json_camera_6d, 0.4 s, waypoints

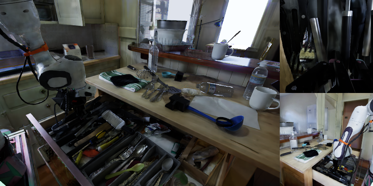R -323 141 760, -13 85 51, -75 -43 51, 13. Camera 367, 3 -89 -46
{"arm": {"position": [-0.323, 0.141, 0.760], "rotation": [-0.650, 0.317, -0.691, -0.748, -0.426, 0.508], "gripper": 0.013}}

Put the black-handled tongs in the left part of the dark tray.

{"arm": {"position": [-0.318, 0.149, 0.775], "rotation": [-0.662, 0.328, -0.674, -0.740, -0.431, 0.517], "gripper": 0.000}}
